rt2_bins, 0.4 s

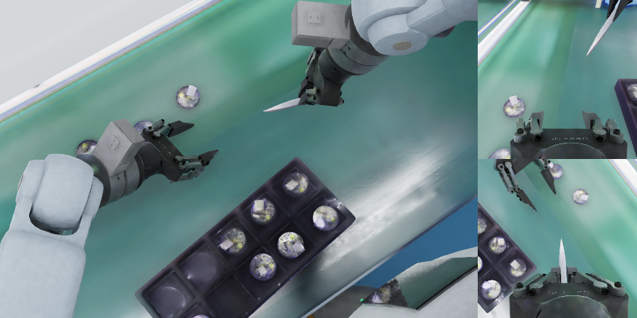R 401 -122 152, 19 16 -97, 83 -56 7, 9. L 463 24 55, 12 -73 -67, -99 -16 0, 61. Camera 136 163 967, 28 -18 -94, -54 -84 0

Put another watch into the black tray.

0 128 128 128 128 128 128 255 164 129 126 128 128 128 103
